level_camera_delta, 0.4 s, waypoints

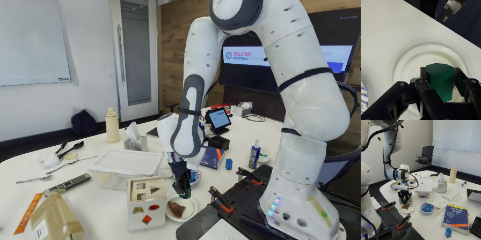R 46 551 615, 29 96 -7, -37 4 -93, 41. Camera 659, 1 34 94, 100 -3 0

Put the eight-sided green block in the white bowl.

R612491642497478508461
